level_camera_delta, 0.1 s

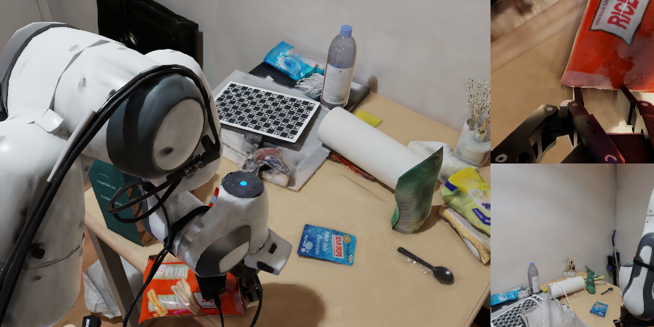R -2 951 540, 0 100 -1, -33 1 94, 40. Camera 971, 0 72 70, 100 0 0

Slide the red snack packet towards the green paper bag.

R489500502500499500501
